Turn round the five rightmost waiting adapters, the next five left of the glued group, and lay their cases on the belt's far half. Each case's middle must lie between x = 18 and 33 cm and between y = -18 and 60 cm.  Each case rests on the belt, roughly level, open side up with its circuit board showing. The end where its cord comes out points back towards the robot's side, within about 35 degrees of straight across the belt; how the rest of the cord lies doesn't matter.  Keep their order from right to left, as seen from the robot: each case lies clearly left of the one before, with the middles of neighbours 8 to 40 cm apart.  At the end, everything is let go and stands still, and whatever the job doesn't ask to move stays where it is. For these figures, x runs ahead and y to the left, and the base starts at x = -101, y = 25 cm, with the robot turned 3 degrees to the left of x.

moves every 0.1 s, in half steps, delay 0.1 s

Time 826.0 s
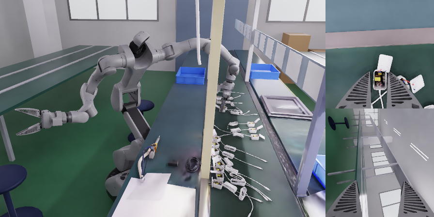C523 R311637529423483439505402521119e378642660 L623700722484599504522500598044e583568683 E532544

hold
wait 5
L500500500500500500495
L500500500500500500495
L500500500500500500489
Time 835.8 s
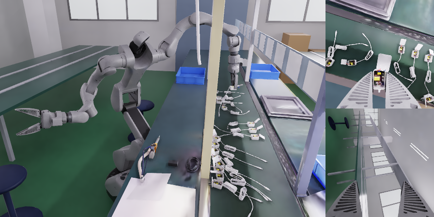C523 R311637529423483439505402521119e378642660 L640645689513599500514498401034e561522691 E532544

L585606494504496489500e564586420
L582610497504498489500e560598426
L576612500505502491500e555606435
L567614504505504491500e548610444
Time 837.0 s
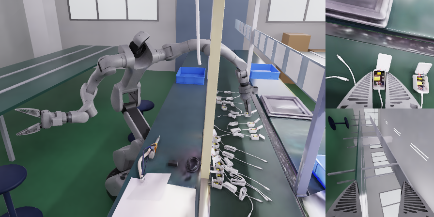C523 R311637529423483439505402521119e378642660 L669696687527596501504500400034e580569667 E532544

L504504500
hold
hold
hold
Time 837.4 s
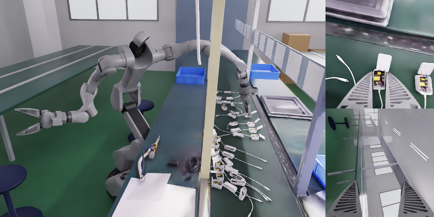C523 R311637529423483439505402521119e378642660 L669696687527596501504500400034e580570667 E532544

hold
L503502501
L503504501
L502506499
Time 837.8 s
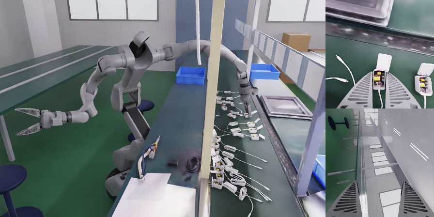C523 R311637529423483439505402521119e378642660 L670696687528596501505500400034e580571667 E532544

L502506499e498520486
L500506500e497522484
L495510498
L497508497
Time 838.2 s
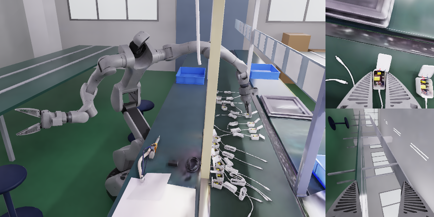C523 R311637529423483439505402521119e378642660 L671698687528596501505500400034e580574666 E532544

L497506499
L497508499
L497508499500500500500
L498508501e498514490
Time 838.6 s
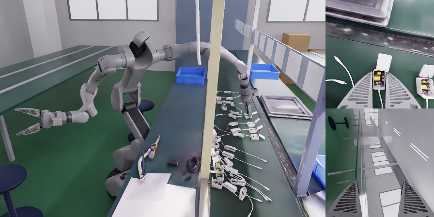C523 R311637529423483439505402521119e378642660 L671698687528596501505500400034e580575665 E532544

L497508499e498516490
L496508500
L496504500
hold
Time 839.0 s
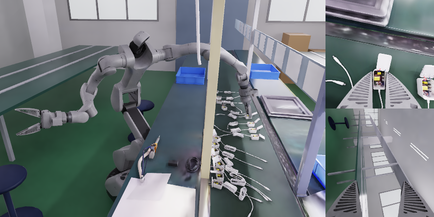C523 R311637529423483439505402521119e378642660 L671699687528596501504500400034e580577664 E532544

L496502502
L496502502
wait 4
L498500501501500502524
L498500501500500500524
L503500501502500499516
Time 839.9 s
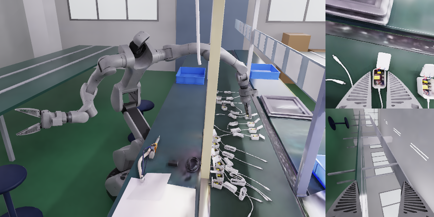C523 R311637529423483439505402521119e378642660 L670700687527596501505500400054e580577664 E532544

L504498498
L503496497
hold
hold
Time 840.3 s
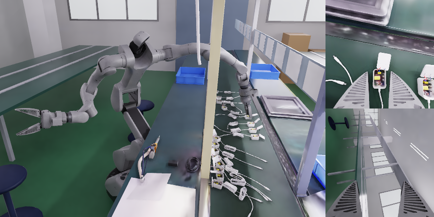C523 R311637529423483439505402521119e378642660 L670700687528596501504500400056e580576664 E532544

L497488499
L493476499
L494470501
L495468498
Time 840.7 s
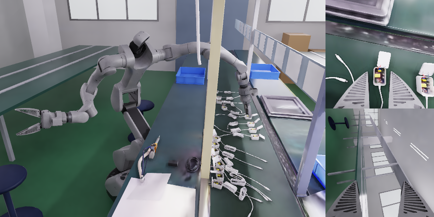C523 R311637529423483439505402521119e378642660 L669696687527596502505500400056e579573663 E532544

L495468498
L495468498
L497470497
L501472497495486498500e496484495
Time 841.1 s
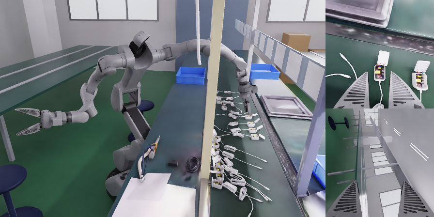C523 R311637529423483439505402521119e378642660 L668690687528596501507499400056e578567662 E532544

L504470498490472498500e499482503
L498472501489464500500
L498472501489464500500
L499482503480434500500
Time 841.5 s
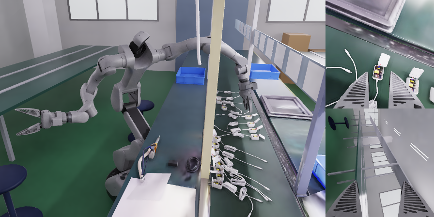C523 R311637529423483439505402521119e378642660 L668685686528596501527493404056e578563663 E532544

L499492503473404499500
L498498505469388498500
L497498508467386499500
L496498511470388500500
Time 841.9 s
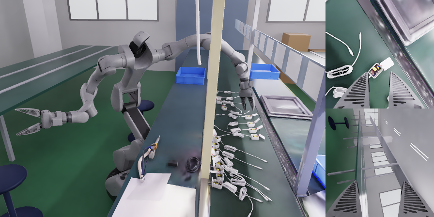C523 R311637529423483439505402521119e378642660 L668684685528596500583476450056e577557666 E532544

L498500510470390500500
L498500512483436501500
L496500515498480501500
L500498504
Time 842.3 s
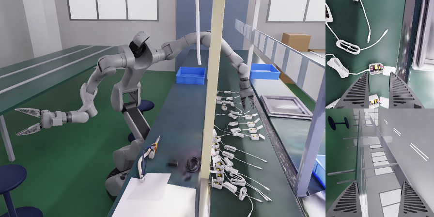C523 R311637529423483439505402521119e378642660 L668684687528596501596472497056e577553668 E532544

hold
hold
hold
L464512563504490509500e505500515
L374530692512466534500e514502548
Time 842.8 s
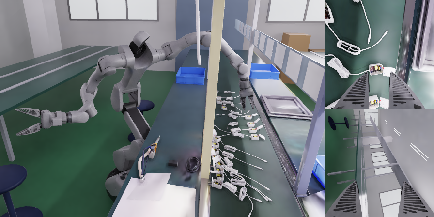C523 R311637530422483440505402521119e378642660 L662686696522597506597478502056e578553672 E532544

L284538777519448553500e520506576
L352522674511464535500e514504551
L397512593503478523500e506502533
L445504545500490511500e503500516
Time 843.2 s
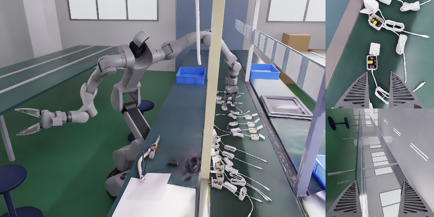C523 R311637529423483439505402521119e378642660 L636689729499599515597498523056e579553679 E532544

L472502521500494504500
L497500497
hold
hold
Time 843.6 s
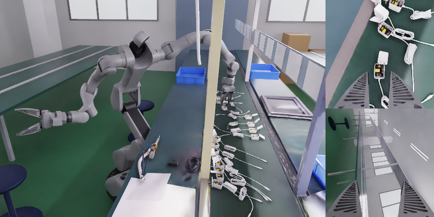C523 R311637529423483439505402521119e378642660 L633690732496599515597500525056e580554680 E532544

hold
L503508501502502499500
L504516498
L499522498501504502500
L501520502
L501516502
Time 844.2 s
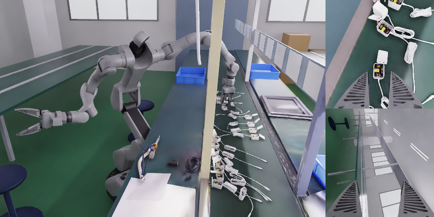C523 R311637529423483439505402521119e378642660 L633693731497599515597500524056e580556680 E532544

L499514503
L499514503
L499516503
L499514503
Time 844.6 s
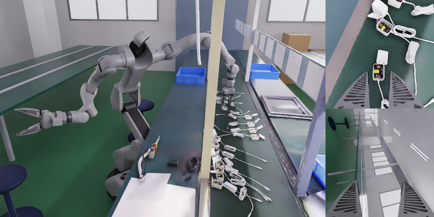C523 R311637529423483439505402521119e378642660 L633695732496599515597500524056e581558680 E532544

L499512503
L499512503
L500512500
L500510500
